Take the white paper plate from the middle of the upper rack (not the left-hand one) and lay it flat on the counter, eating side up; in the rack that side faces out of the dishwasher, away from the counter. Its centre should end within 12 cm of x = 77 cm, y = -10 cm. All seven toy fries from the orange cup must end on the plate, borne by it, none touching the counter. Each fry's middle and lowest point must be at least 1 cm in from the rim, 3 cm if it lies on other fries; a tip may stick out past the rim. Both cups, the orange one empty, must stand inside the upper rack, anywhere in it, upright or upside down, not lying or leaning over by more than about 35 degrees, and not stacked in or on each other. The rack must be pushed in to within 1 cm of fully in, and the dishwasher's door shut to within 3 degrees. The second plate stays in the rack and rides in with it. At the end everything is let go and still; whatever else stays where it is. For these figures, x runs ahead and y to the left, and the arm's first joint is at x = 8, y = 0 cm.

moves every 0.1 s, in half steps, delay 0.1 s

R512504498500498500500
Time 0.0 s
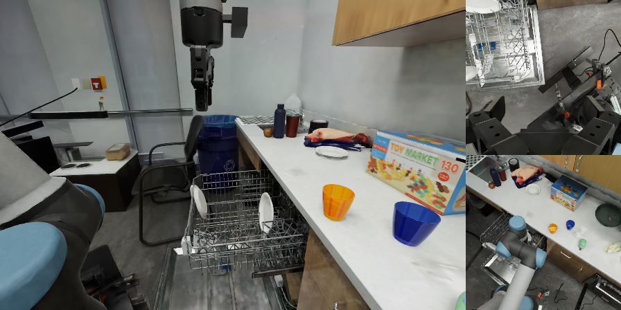C521 R486516356497600500503500400085

R522508498500494500500
R554520495500488500500
R576530491500484500500
R613546487500476500500
R631554483500472500500
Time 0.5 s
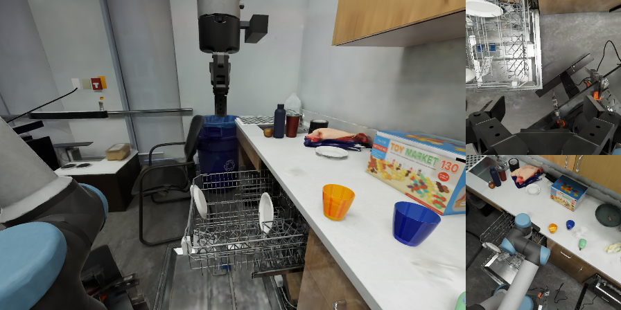C521 R496519355498600500511500401085

R649560482500468500500
R651560482500468500500
R651560482500466500500
R651560482500466500500
R651560482500466500500
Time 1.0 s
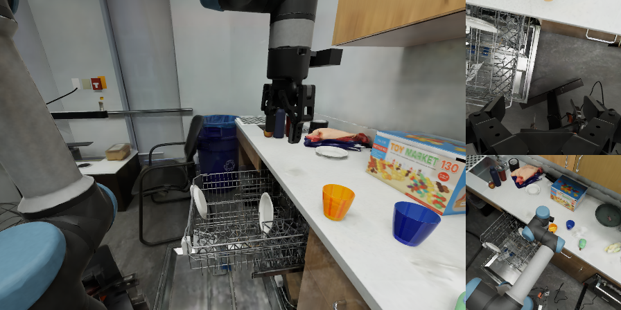C521 R529532352498600500535500406085

R653560482500468500500
R653562480500468500500
R653562480500468500500
R651560482500466500500
R651560482500466500500
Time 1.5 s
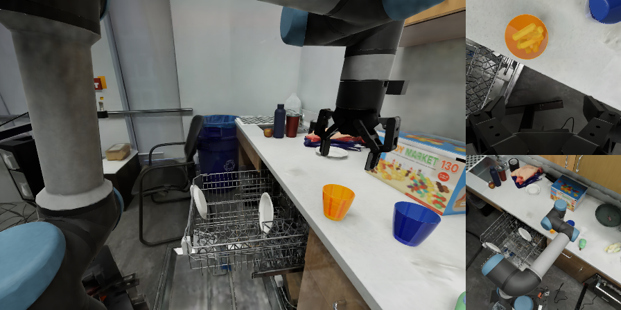C521 R560543348499600499556500417085

R649560482500466500500
R647562481500468500500
R625552483500474500500
R607546486500478500500
R567532490500486500500
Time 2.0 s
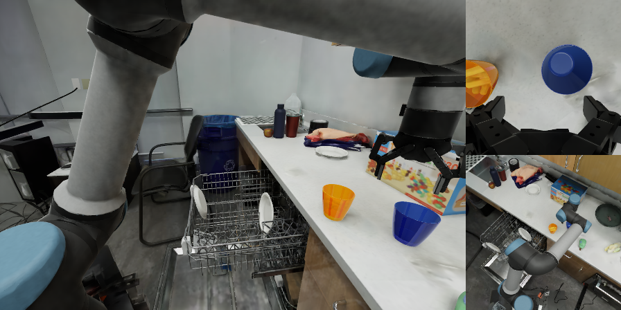C521 R595556345500600500576500435085

R545524492500490502500
R517512495
R508508497
R498506498
R498506498
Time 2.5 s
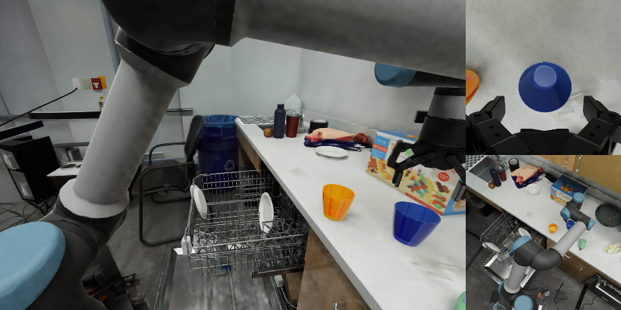C521 R603560343500600500580500440085

R498506498
R498506498
R498504498
R500504498
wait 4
R500510500
R502520502
R502544502
R504558501
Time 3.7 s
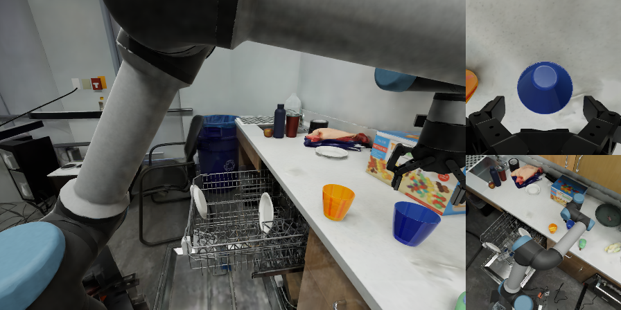C521 R603562343500600500580500440085

R502570500
R502570500
R500556500
R500540502
R500518502500500500460
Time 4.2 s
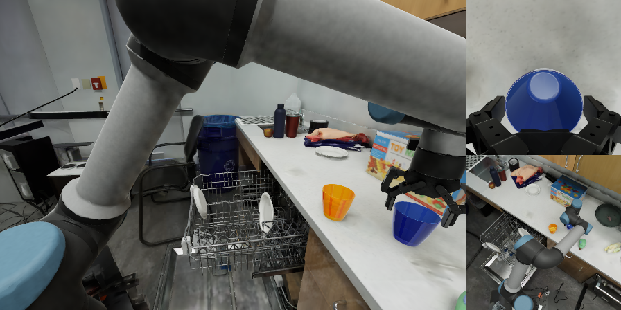C521 R603576343499600500580500440085

R500510502500500500460
R500502500500500500460
R500502502500500500460
R500502502500500498460
R500502502500500498460
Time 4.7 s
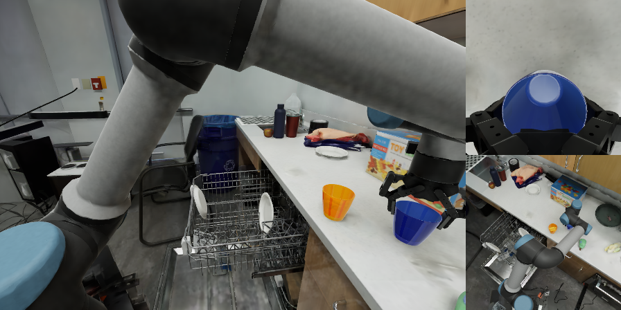C521 R603577343499600500580500440072

R500500500500498500460
R500496502
R500496502
hold
hold
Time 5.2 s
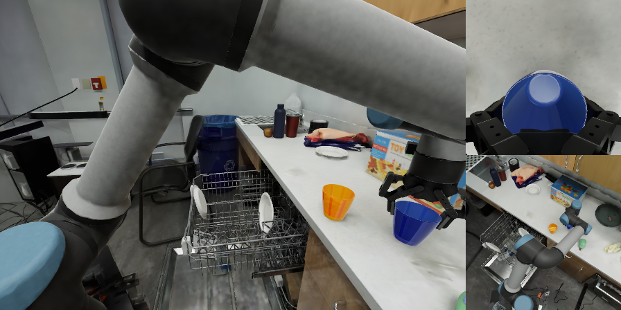C521 R603578343499600500580500440072

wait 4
R501488504
R499476508
R497454529
R494438546
R484436582500496498490
R473444604498492498490
R458464635498488498460
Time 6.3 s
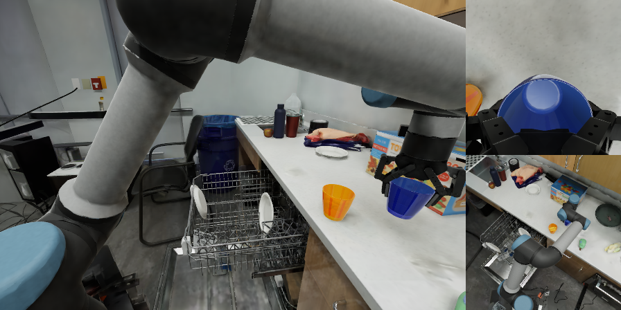C521 R601568353499600499581500441066

R450476647496488501460
R432490650496488501460
R421494642496488501460
R399498623496488501490
R386496613496486501490
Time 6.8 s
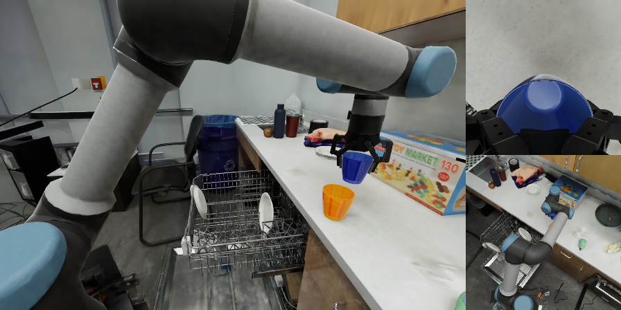C521 R587564385499600497586499449065

R366496596496486499490
R357498588498486498490
R351508578496486499490
R353514578496486501490
R357530577496484501490
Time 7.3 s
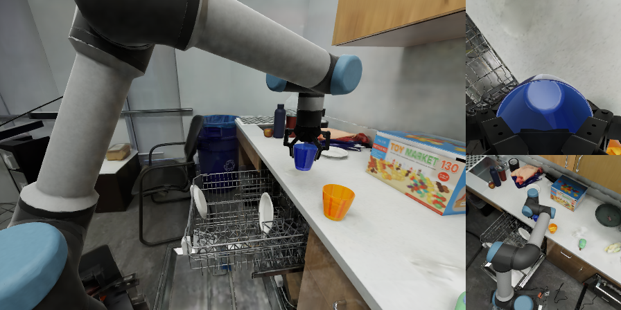C521 R557565406500600494591498459065

R359540577496482501490
R363558576494480501490
R367566574494478499490
R369578573494478499490
R370588571494476501490
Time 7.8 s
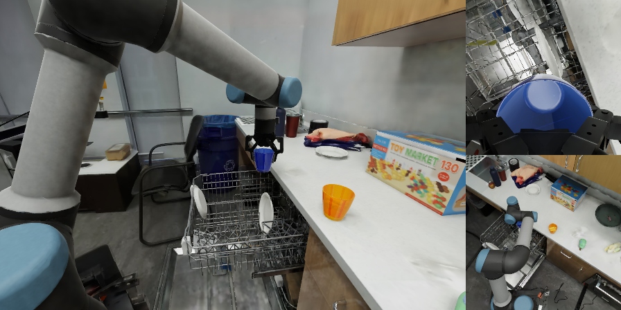C521 R526576424501599490596497474065

R374594570492476501490
R376596568492476501490
R392608559494482501490
R411618548496486501490
R440634531498492500490
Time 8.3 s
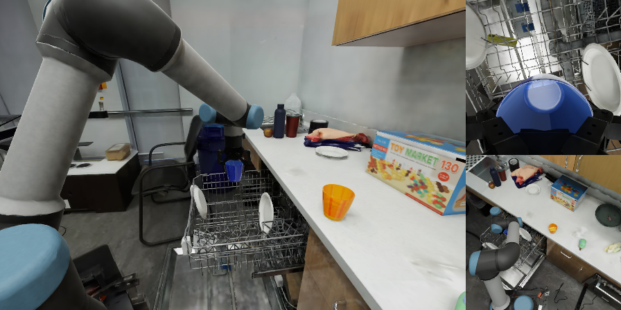C521 R499597439502599485600496491065

R457642520
R475642508
R483636505
R490624502
R494618499
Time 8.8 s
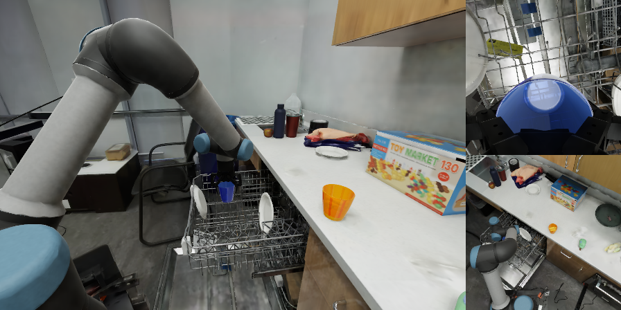C521 R492626444503599485600496494065

R495598497
R497584496
R497556496
R497540496
R498518498498500502520
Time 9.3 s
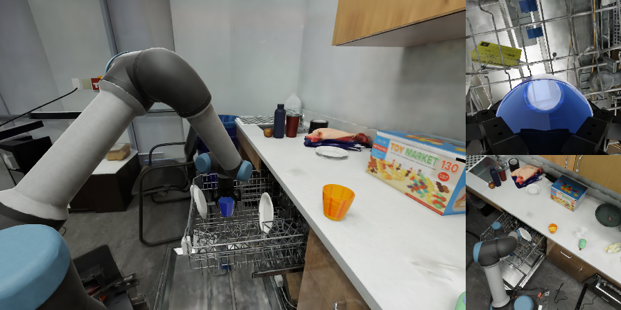C521 R492645443503599485600496494065

R498510498498500502520
R500504498498500500520
R500504498500502500515
R500504498
hold
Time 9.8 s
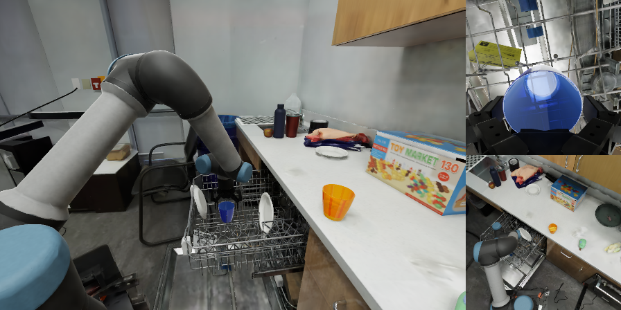C521 R492646443502599484600496493085

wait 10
R500486500
R500474502
R506438499502498498500
R512412498505498495500
R535390480512496486500
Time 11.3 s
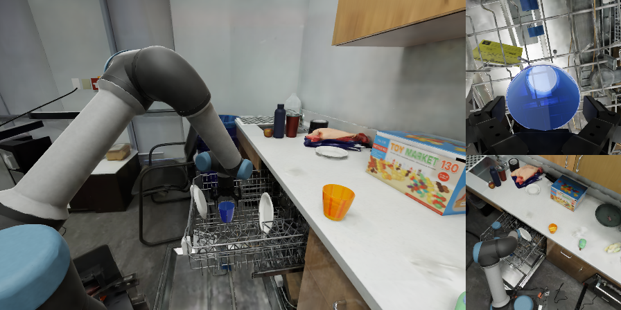C521 R492641443503599484600496493085

R555390464519494479500
R583394439527490469500
R597400428532488464500
R607410417536486459491
R611416416537486457491
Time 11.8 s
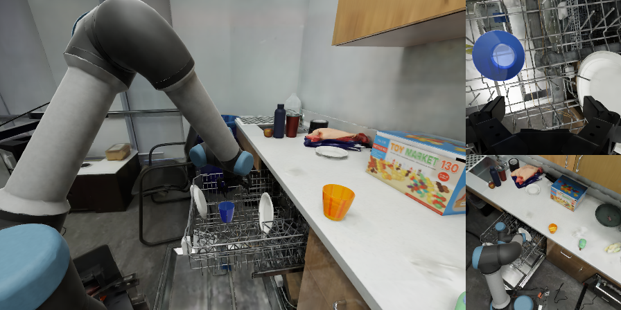C521 R504621433519598500598481497085

R600432422534488460484
R590442432530490464492
R561462453520492476490
R544470470515494483500
R519484491507498493500
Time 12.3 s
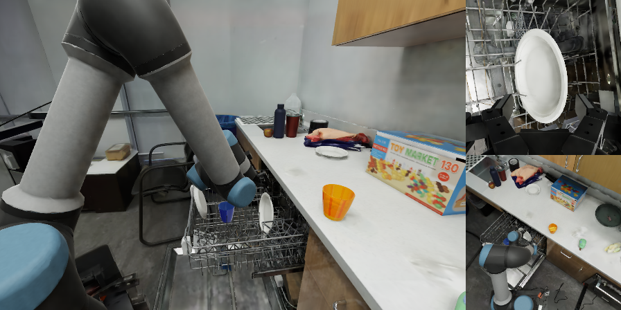C521 R526608416545585525589454497067

R508488497
R500496502
R500494502
R501494504
R501494504
R501496504
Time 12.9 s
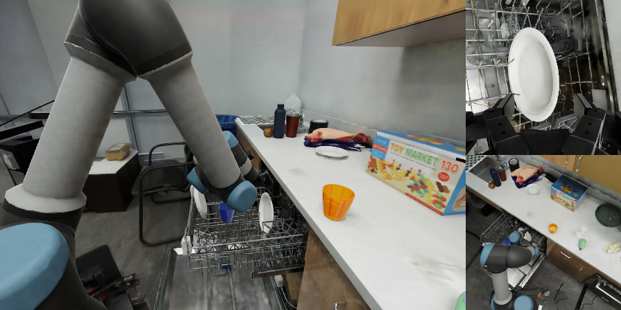C521 R528606415547584527588452496066

R500496502
R500496502
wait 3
R505508503
R511514506
R522534512500500500491
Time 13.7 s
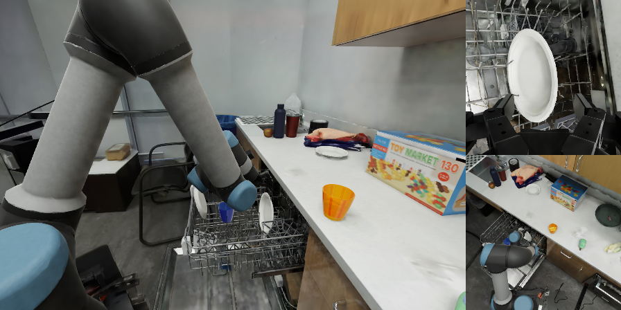C521 R528606415547584528588452496066

R531548515500500500491
R535560516500500500481
R535560516500500500489
R526548512500500500485
R520538509500502500494
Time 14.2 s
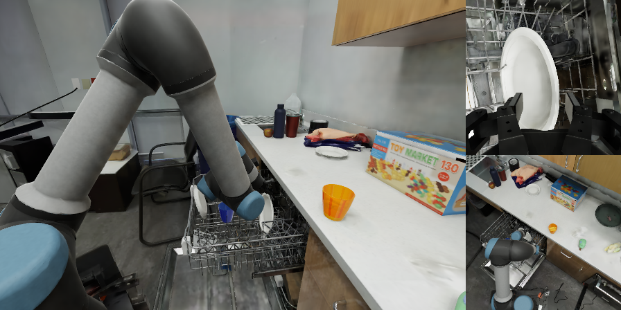C521 R534616419547583528587451497047

R511520502500502500460
R506512499500502500460
R502504498498500500460
R502504498498500500468
R502504498498500500483
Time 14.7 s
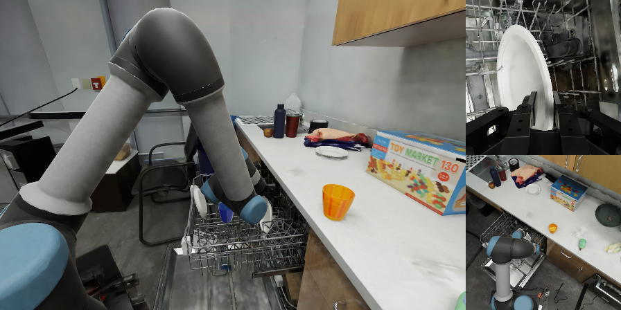C521 R536619420548583528587451496012

R499504496500500500492
R500504498500500500492
R500504498500500502492
hold
hold
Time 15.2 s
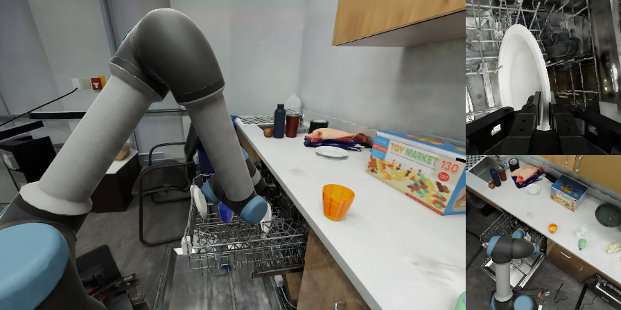C521 R536620420548583528587451496008

hold
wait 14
R498490498
R498480498
R498450498
R498428498
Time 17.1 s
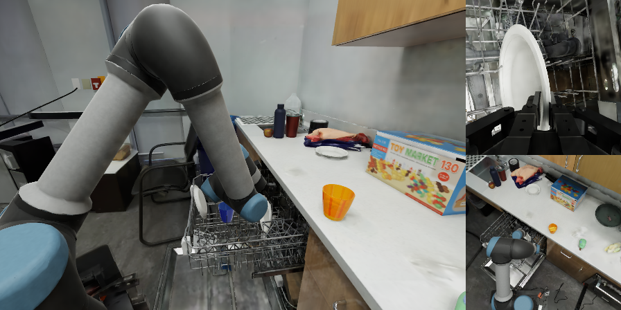C521 R536617420547584528588452497008

R489400498
R481390497
R471376495504504499492
R464372494507510503492
R474382488524530510492
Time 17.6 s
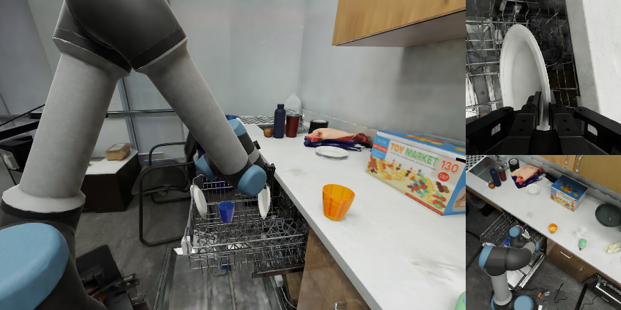C521 R533596419547584528588453495008

R487396484538548518492
R503412479551566524492
R508416478555574527492
R514426477558578529492
R516430477558578529492
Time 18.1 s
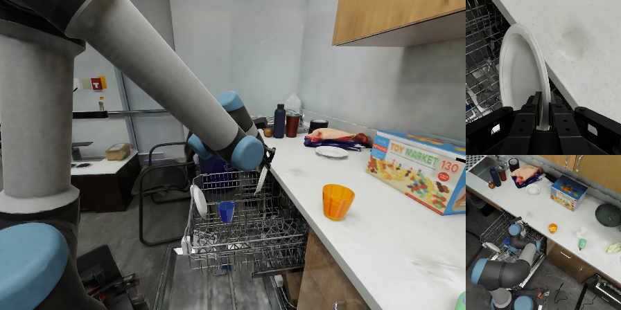C521 R531576416547582533583472452008

R523442478557576527492
R527450479557578527492
R535466480558578529492
R539474481558576529492
R550488483559576526492
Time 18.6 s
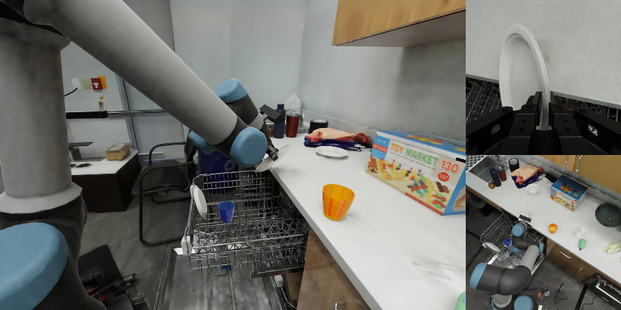C521 R537564410552576539534524409008

R555498487559578526492
R556510486560578528492
R558510486558578529492
R560512486557576527492
R561512487555576527492
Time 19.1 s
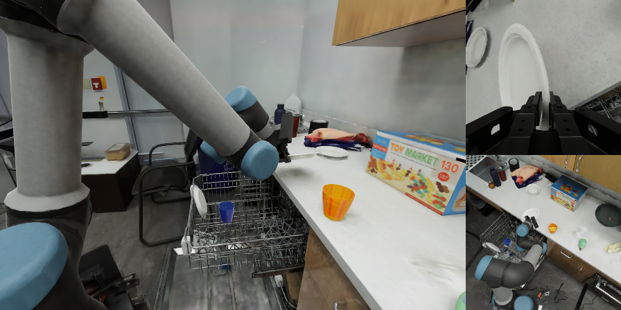C521 R549565407560570539471564429008

R553526489546562522492
R545540492538548518492
R534562496519526507492
R526574500511514502492
R516566499
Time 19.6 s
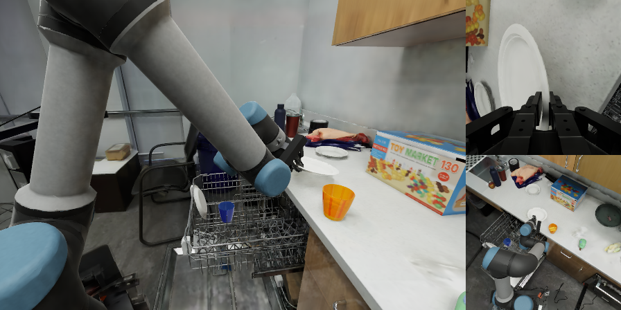C521 R559574406564568535440573467008

R510550500
R504530499
R502524500
R502512500500500500516
R500506500500500500516
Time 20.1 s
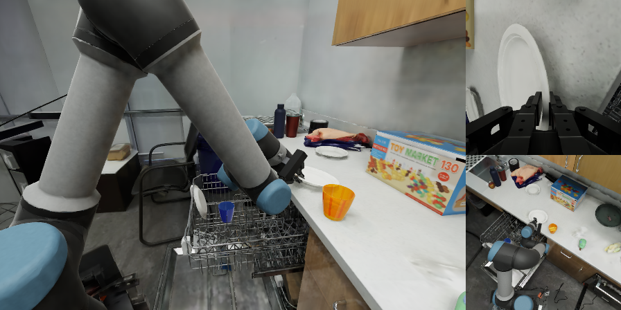C521 R560584406565568535440573468008

R500502498500500500516
R500502498500500500507
hold
hold
hold
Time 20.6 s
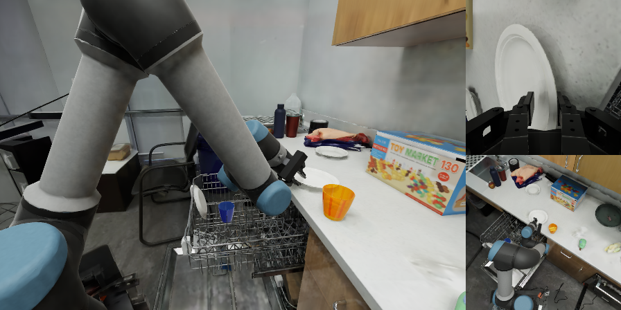C521 R560584406565568535440573468024

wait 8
R489498496
R480498489
R460492479498498500500
R451488474
R454468478486472502500
R467454487475450506500
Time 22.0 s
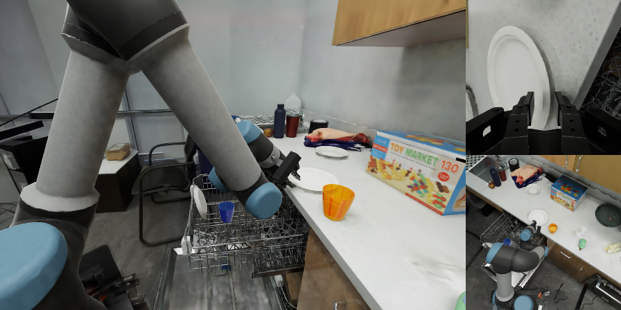C521 R553584402563569535440572465024

R479434496461422511500
R484430499458414513500
R487424498454406514500
R489422498454406514500
R493428493453406512500
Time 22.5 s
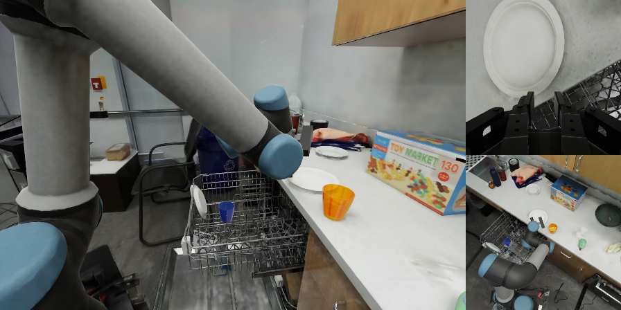C521 R548572400531586540471548418024

R498434488456406514500
R508448478454406514508
R518460473454406514508
R528478463451406512520
R535488457454406514513
